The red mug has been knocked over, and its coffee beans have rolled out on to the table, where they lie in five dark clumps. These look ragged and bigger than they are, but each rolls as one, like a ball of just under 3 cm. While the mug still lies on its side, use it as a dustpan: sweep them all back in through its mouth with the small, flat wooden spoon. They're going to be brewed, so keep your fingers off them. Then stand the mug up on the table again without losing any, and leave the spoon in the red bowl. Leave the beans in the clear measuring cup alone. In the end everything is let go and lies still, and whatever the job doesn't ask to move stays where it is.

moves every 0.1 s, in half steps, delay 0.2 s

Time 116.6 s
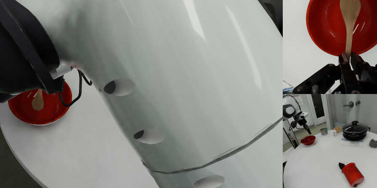C554 R465691395503597524400501508009e493545310

hold
hold
hold
hold
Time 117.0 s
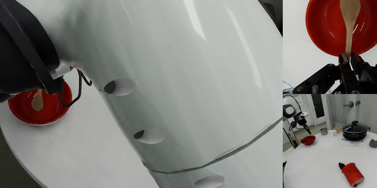C554 R464691395503597524400500508009e493545311

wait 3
R524502502502492499491
R549502506503482500491
R596502509507466500491
R636502510509452499491
R667496509509440499491
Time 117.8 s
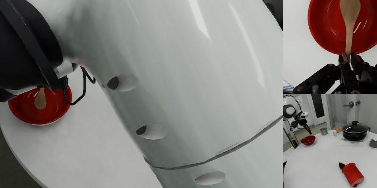C554 R469691397501597526400501501009e498544314

R680488505509434499491
R683480503510430500491
R679476501510428500491
R672476498510428503491
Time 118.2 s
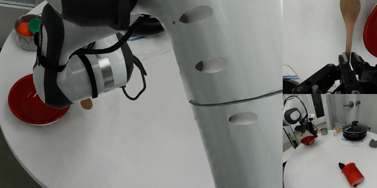C554 R496694401494595530405503470009e518543326

R666478497511428505491
R663480500512428506491
R648486499511432509491
R606494497508448507491e723536456
